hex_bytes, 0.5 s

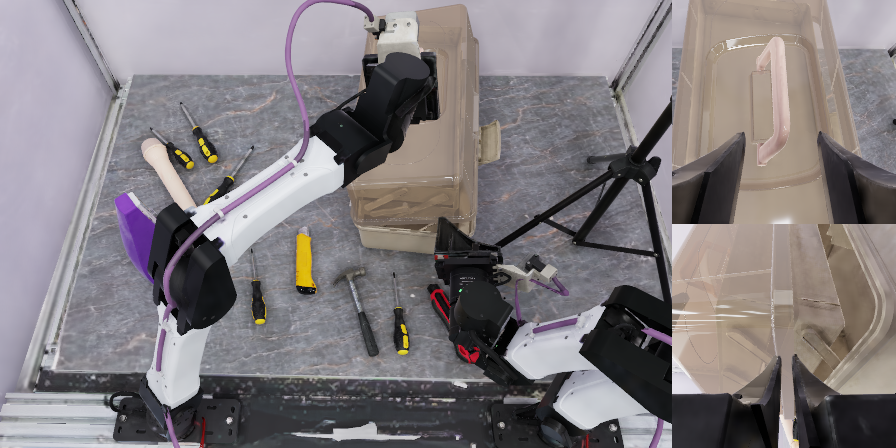R 162 800 451, 14 1 99, 26 97 -5, 10. L 102 658 621, 28 29 92, 95 -24 -21, 51. Camera 962, -2 87 50, 100 3 0

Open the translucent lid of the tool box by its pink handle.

800800800800800800FFF72058A8988187F080A6D1
